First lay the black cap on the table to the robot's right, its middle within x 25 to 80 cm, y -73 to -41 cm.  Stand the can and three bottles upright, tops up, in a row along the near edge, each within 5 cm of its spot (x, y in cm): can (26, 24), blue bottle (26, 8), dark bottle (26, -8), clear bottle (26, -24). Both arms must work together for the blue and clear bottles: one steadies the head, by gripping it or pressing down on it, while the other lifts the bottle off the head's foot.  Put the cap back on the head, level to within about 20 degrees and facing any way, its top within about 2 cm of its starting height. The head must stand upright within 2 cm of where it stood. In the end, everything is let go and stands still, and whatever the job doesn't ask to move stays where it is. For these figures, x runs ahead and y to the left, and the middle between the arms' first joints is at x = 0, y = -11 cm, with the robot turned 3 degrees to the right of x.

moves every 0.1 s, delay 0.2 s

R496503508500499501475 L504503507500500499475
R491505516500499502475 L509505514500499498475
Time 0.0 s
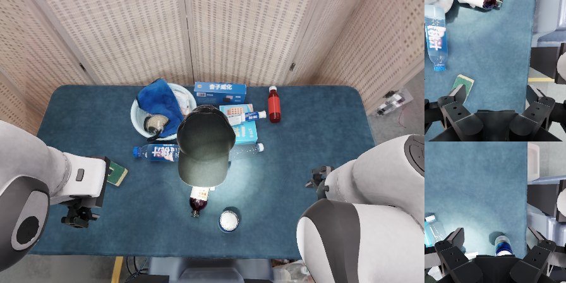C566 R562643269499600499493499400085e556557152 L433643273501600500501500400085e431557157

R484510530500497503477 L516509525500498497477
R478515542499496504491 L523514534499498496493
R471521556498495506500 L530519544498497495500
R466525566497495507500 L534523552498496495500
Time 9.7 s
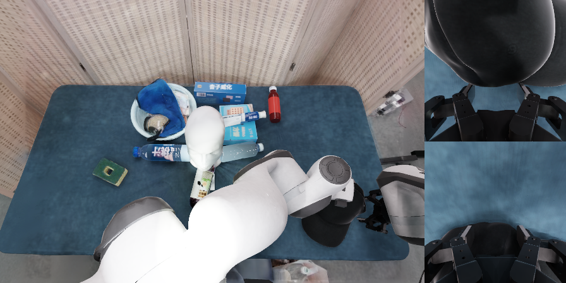C566 R635708275486598515471510405061e578560226 L589707288521598503476508403062e485590240

R524483498498491501512 L475481504501502497510
R523460497497485497500 L469458504500500498500
R518440497497480494500 L465438504499499499500
R505423501498477493500 L467424501498497499500
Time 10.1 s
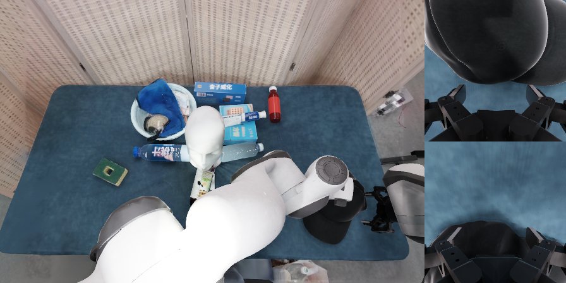C566 R639705275484598512478508403085e578559223 L588703290524597504477510403085e482586239

R492413504498477493500 L469418497497497500500
R478415512499476493500 L458429487497496500500
R470422517499476492500 L446443480496496499500
R463439523498478492500 L429471472496496500500
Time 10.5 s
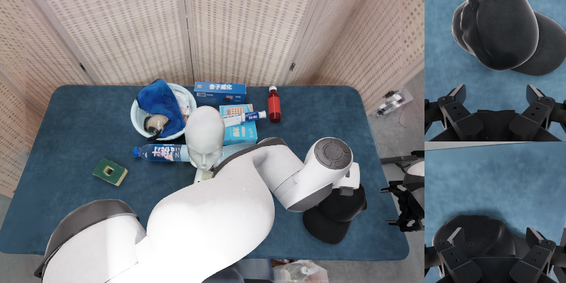C566 R641683276488599505505506400085e574554211 L583679292528596504484509402085e472573234

R460454527497480492500 L416493466497496500500
R462467528497483493500 L410507463498496500500
R467474527497485493500 L409512462499496500500
R475479523497488493500 L410511462499496500500
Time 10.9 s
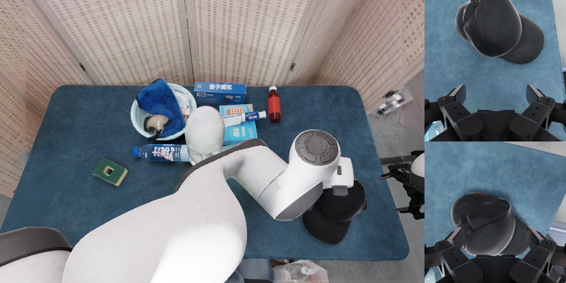C566 R629665284493600503529505404085e569550198 L566670285530595501491504401085e461561224

R481481519497490494500 L412508463500496500500
R487484514498493495500 L419505467501496500500
R490486510498495495500 L424503469501496500500
R495490506499497496500 L434502473502497500500
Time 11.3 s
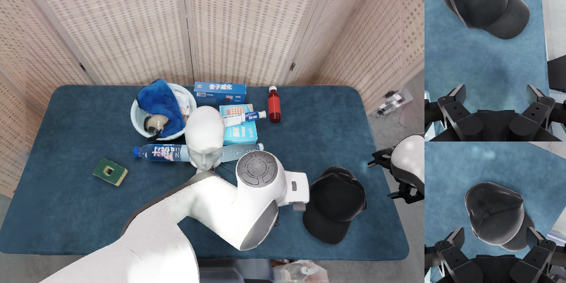C566 R621661291496600501542502409085e567549197 L543674274532595499497500400085e451553211

R498493502499499497500 L441502476502498500500
R500495500499500497500 L451501481502499500500
R501495499499500497500 L457501485501499500500
R501495499499501497500 L467500488
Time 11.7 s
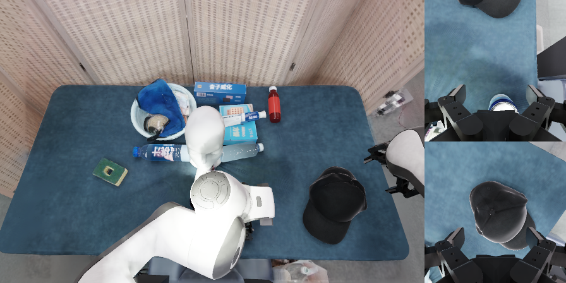C566 R620659293497600500544501410085e567549197 L526675267533594501502500400085e445550197

R501495499499501497500 L474500490
R500496500 L484499491
R499497500 L491499493
L495499494
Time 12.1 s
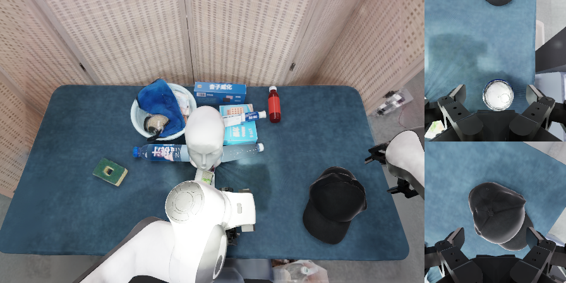C566 R620658293499600500545500411085e567549196 L518675265533594502505501400085e441549191

L497499494
L497499494
L497499494
L497499495
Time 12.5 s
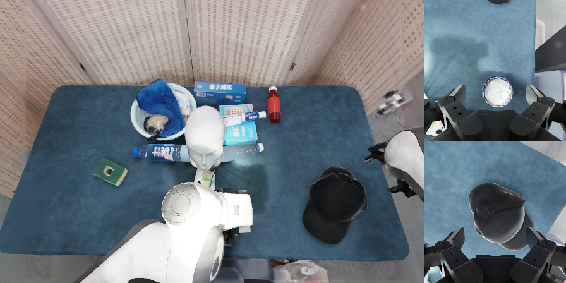C566 R620658293500600499544499410085e566549196 L518675265533594502505501400085e441549190

L498499497
L499499498
hold
hold
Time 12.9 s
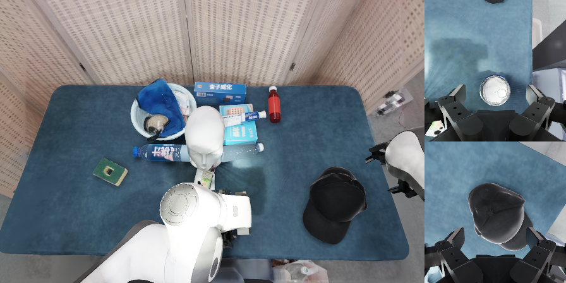C566 R620658293500600499544499410085e567549196 L517675263533594501502500400085e440549189

hold
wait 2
L500510501
L499519501
L499532502
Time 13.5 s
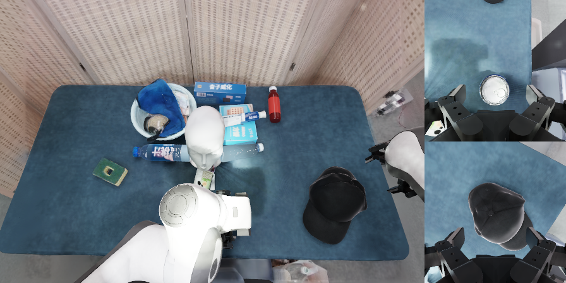C566 R620658293500600499544499410085e567549196 L517675263533594501502500400085e440549189

L500543503
L502548504
L504550504
L505545505
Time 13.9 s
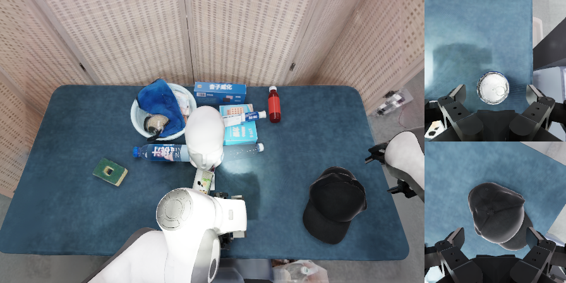C566 R620658292500600499544499410085e567549196 L515682262534594502502501400085e443549194

L507538506
L510529507
L511522508
L511515508
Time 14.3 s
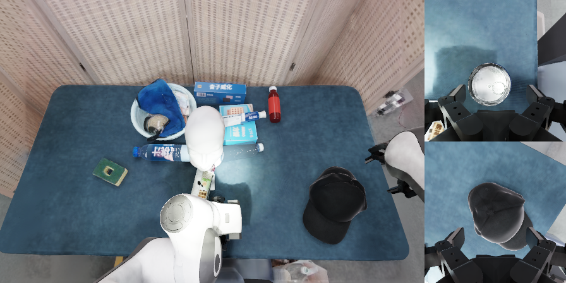C566 R620658292500600499544499410085e567549196 L514693262533594501502500400085e447551203

L511511507
L510508507
L510507507
L509506506
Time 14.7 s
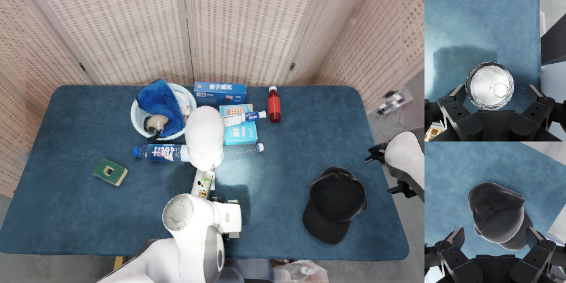C566 R620658292500600499544499410085e567549196 L514695262533594501502500400085e449551207

L509507506
L508507505
L507506503
L504504501
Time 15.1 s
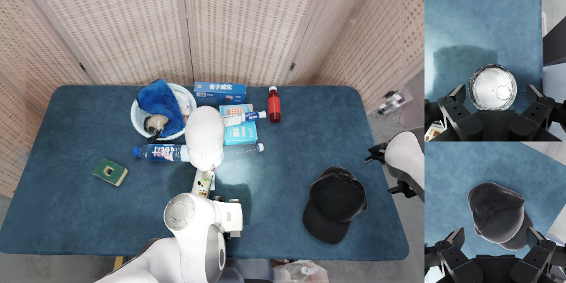C566 R620658292500600499544499410085e567549196 L516695263533594501502501400085e450552208

L502501500
hold
L499497500
L498497500
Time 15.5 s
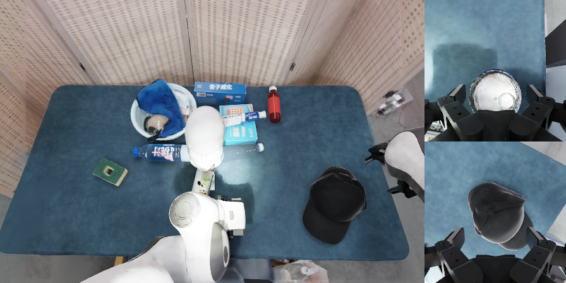C566 R620658292500600499544499410085e567549196 L517697263533594501502500400085e452553211

L498497500
L498497500
L498497500
L498497500
L498497500
L498497500
L498497499
L497498499
L497499498
L497501498
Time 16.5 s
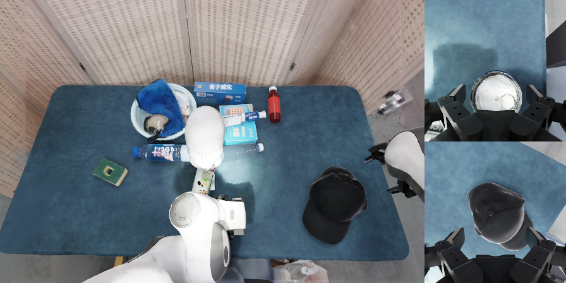C566 R620658293500600499544499410085e567549196 L518696264533594502502501400085e451553210

L497501497
L498501498
hold
hold
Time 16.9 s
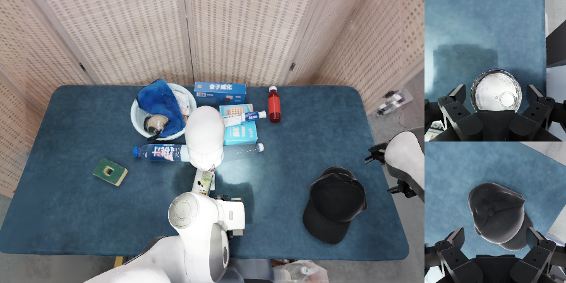C566 R620658293500600499544499410085e567549196 L517697264533594502502501400085e451553210

hold
hold
L501500500500499500460
L501500500500499500460
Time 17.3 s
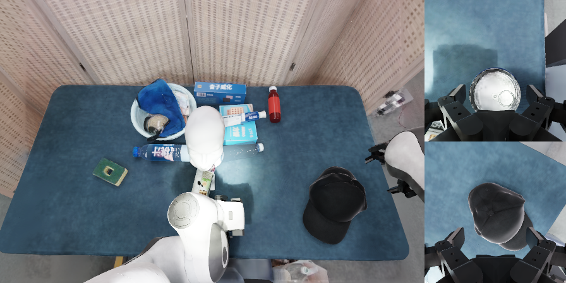C566 R620658293500600499544499410085e567549196 L517697263533594501502500400085e451553210

L501500500500499500460
L500500500500499500460
L500501500500500500460
L501500501500500500460
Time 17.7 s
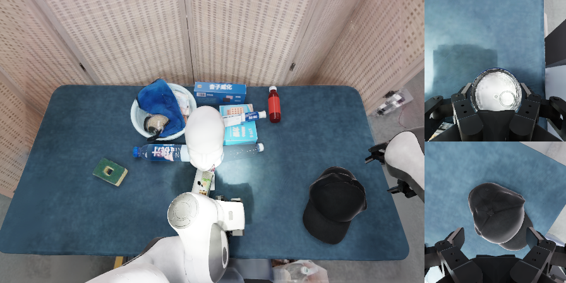C566 R620658293500600499544499410085e567549196 L516696263533594501503500400062e451552210

L501500501500500500460
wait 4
L500490500500502500490
L499480499500504500490
L498462497500507500490
L495446498501509500490
